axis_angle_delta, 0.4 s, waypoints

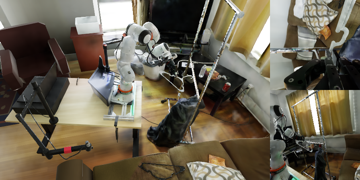R 459 114 552, 37 -81 -45, -35 33 -88, 6. Camera 138 -1131 1560, -4 72 -70, 100 5 0

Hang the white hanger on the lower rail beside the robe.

position: 6.0 8.3 -11.4; rotation: -0.20 -0.94 0.26 28.7; gripper: 0.0
